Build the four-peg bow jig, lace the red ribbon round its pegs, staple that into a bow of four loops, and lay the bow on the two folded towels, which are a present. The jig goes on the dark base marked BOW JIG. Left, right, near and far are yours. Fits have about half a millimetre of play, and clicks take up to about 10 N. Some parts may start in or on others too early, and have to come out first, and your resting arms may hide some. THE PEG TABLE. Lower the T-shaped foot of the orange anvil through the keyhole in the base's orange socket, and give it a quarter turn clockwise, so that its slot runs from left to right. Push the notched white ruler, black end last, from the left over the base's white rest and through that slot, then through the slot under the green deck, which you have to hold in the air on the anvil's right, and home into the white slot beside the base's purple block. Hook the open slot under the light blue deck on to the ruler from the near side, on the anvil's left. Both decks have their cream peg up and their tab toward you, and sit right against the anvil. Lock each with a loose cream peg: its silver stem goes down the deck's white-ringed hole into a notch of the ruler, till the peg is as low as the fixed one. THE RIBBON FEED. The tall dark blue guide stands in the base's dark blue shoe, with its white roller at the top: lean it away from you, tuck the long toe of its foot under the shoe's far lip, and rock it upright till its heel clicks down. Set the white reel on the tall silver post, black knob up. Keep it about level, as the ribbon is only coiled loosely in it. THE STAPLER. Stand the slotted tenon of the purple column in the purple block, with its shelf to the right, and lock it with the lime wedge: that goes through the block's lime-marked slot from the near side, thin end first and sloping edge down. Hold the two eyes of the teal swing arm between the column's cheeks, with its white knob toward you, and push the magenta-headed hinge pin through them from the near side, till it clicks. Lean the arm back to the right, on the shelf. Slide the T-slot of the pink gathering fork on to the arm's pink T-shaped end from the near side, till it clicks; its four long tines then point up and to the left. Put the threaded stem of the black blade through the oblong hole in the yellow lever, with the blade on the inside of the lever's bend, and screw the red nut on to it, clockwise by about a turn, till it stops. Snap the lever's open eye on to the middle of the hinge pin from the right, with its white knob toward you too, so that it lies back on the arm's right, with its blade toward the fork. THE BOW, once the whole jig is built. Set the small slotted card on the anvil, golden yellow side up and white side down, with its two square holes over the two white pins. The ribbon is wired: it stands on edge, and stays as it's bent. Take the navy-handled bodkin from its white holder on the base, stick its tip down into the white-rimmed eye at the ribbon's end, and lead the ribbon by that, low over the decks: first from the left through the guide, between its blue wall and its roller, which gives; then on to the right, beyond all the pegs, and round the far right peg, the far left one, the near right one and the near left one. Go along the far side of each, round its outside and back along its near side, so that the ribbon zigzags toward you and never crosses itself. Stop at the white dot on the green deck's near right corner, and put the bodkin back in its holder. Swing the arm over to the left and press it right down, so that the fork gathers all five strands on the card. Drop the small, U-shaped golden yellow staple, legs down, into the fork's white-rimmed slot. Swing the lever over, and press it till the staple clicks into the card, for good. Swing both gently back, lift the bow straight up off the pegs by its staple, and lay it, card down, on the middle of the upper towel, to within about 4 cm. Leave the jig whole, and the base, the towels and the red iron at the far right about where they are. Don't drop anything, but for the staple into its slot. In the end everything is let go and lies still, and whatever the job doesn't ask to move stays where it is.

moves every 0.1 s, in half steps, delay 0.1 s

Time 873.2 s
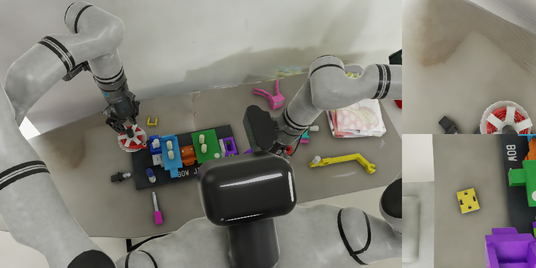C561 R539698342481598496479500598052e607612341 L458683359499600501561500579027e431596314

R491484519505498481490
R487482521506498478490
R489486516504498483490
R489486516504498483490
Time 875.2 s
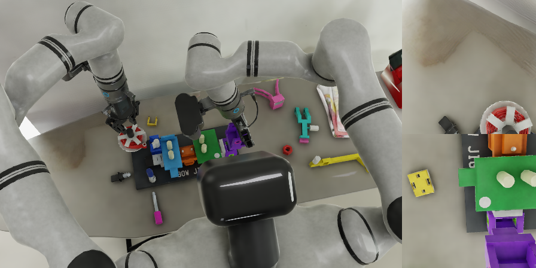C561 R531689357534594508478500598052e555604345 L458683359499600501561500579027e431596314

R500506504
R499508503500500496490
R497508503500498496490
R497506503502498495490
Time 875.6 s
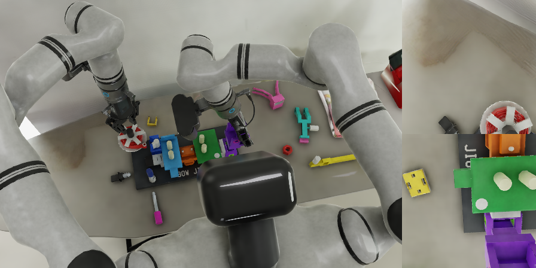C561 R531690358537593508478500598052e551605344 L458683359499600501561500579027e431596314

R500506504
R499508503500500496490
R497508503499500494490
R497508503
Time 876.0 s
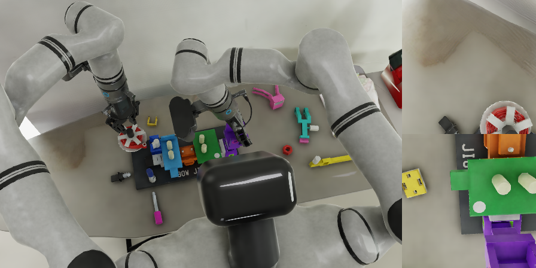C561 R531691359539592509478500598052e549606343 L458683359499600501561500579027e431596314

R499504503500500496490
hold
hold
hold
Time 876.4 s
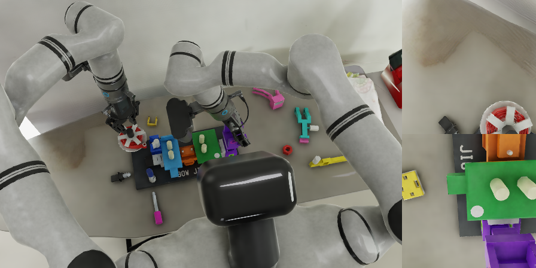C561 R530692360541591509478500598052e546607341 L458683359499600501561500579027e431596314

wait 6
R500504500
R500508500
R499510498
R499508498
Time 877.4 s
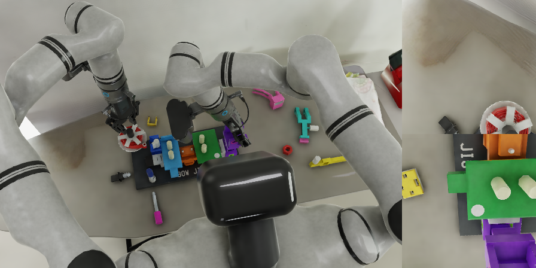C561 R530693360542590509478500598052e545608341 L458683359499600501561500579027e431596314

R500510500
R500512500
R500512500
R500512500
